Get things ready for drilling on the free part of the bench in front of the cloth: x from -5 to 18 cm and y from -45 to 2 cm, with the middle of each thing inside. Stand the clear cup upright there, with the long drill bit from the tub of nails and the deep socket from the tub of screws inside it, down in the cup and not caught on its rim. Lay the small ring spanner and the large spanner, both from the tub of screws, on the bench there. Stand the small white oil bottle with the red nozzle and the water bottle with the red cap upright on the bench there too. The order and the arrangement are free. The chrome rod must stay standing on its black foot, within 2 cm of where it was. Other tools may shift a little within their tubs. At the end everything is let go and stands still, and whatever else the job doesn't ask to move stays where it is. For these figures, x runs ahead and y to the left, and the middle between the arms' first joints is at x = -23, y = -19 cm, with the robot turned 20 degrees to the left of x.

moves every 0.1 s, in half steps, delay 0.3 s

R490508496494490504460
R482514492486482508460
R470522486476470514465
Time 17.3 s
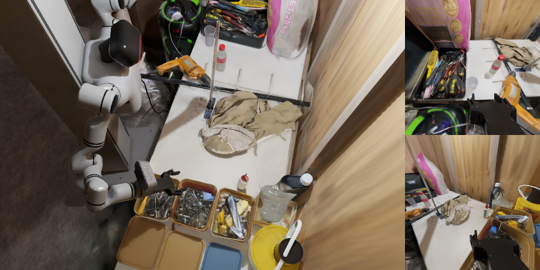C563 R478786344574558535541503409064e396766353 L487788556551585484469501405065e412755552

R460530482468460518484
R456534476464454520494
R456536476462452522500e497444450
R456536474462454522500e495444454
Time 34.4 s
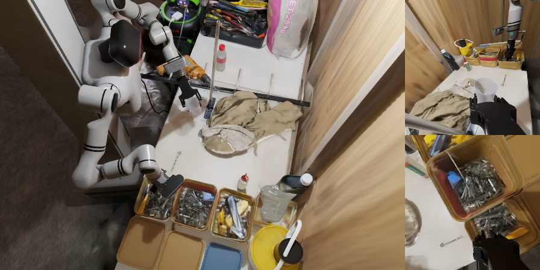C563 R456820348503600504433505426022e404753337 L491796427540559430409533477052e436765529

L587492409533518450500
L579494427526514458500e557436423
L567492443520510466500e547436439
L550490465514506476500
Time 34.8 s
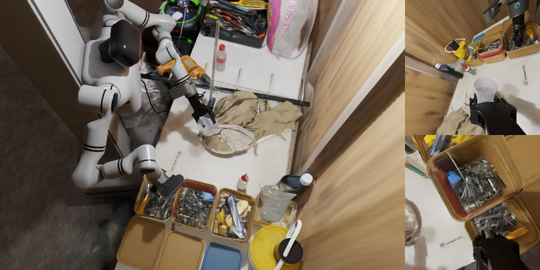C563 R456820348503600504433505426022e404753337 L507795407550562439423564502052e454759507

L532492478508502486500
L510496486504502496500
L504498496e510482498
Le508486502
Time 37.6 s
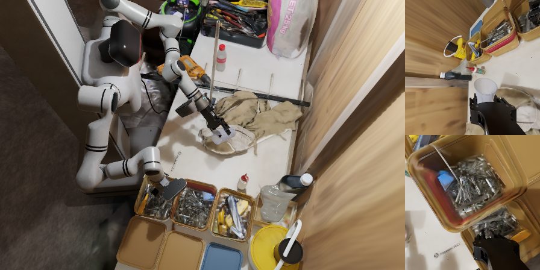C563 R456826345500600500430500429022e406755338 L520794396560558445439578516052e463747494

R500508500
R500508500
R500500500
hold
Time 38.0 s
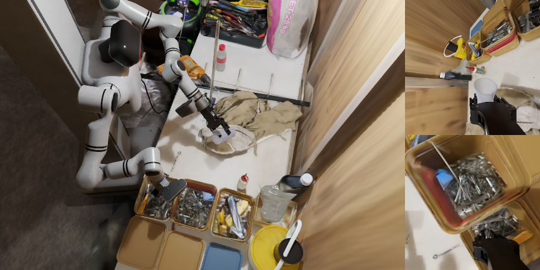C563 R456827345500600500430500429022e405755339 L520794396560558445439578516052e463747494

R500496500
R498494500
R498496500
hold
hold
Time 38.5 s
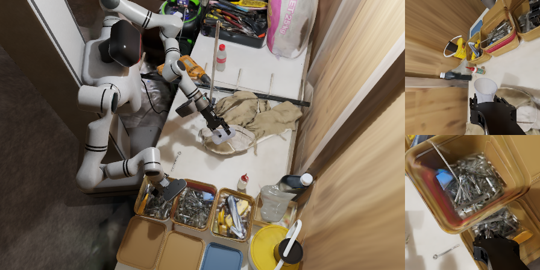C563 R456827345500600500430500429021e405755339 L520794396560558445439578516052e463747494

hold
R500504498500500500492
R500510500500500500492
R500510500500500500487
R500506502500500500489
R498502500500500500492
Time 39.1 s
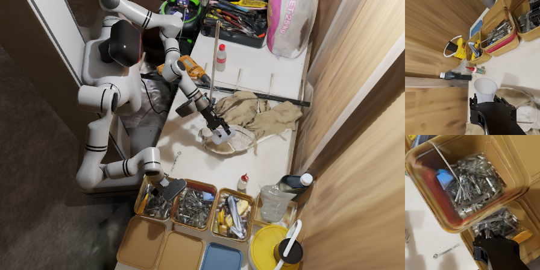C563 R456827345500600500430500429018e405755339 L520794396560558445439578516052e463747494

R500502500500500500493
R500502500500500500495
R500480502500500500495
R500458500
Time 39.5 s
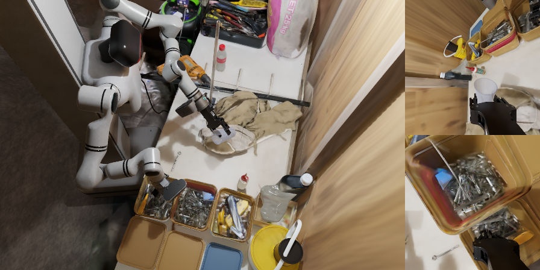C563 R456828345500600500430500429008e405755339 L520794396560558445439578516052e463747494

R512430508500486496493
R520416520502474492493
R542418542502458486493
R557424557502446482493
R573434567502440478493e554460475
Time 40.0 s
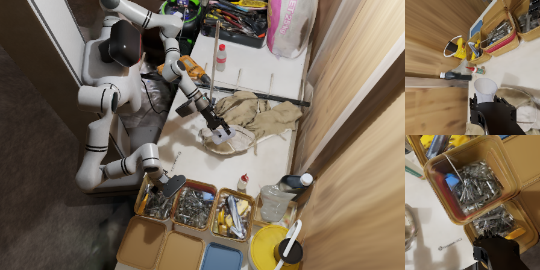C563 R456820346501600501432501427008e407753337 L520794396560558445439578516052e463747494

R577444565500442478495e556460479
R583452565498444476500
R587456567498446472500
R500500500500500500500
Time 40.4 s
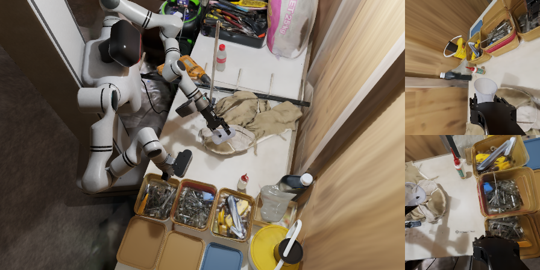C563 R469804359513599506467511406000e417746332 L520794396560558445439578516052e463747494

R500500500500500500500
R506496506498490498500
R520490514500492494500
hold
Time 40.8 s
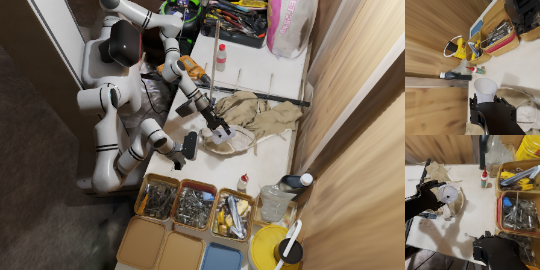C563 R478799366521597510488512402000e424744331 L520794396560558445439578516052e463747494

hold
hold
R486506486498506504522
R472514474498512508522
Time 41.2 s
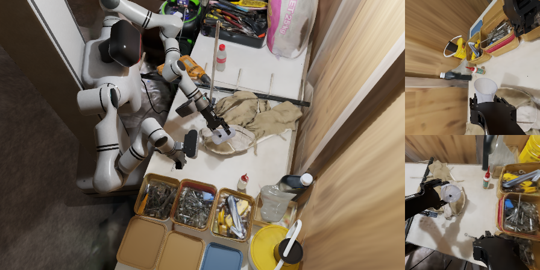C563 R480798368523597510492512401000e425744331 L520794396560558445439578516052e463747494

R448526455496520512518
R437532445496528516500
R423538439496532520500
R419540439496534520500
R423542443496532520500
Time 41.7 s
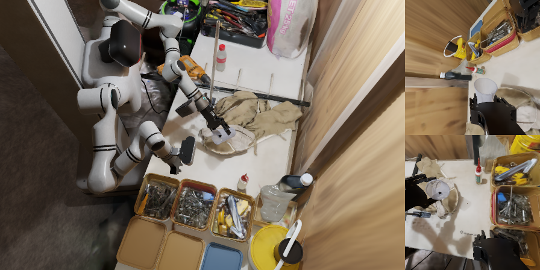C563 R473802361517598506481510402021e420744330 L520794396560558445439578516052e463747494

R433540449496528518500e452494503
R460540472498518512500e470498504
R482538486498510506500
R498522496
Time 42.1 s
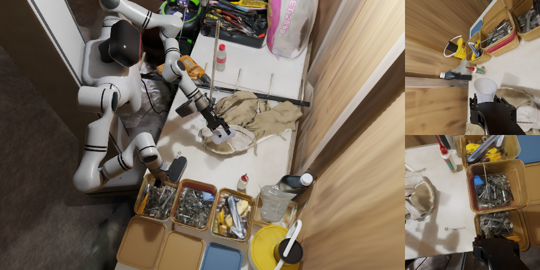C563 R459809350506600501461503408022e409744331 L520794396560558445439578516052e463747494

R498506500
hold
hold
R502502500502512500535
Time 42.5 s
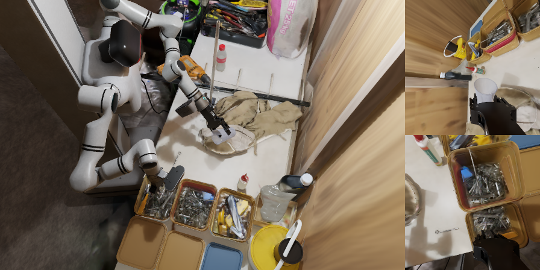C563 R454815346500600499453499412022e405745332 L520794396560558445439578516052e463747494

R502504500502522500535
R504504500502538500524
R506504500502550500506
R508506502504556500500
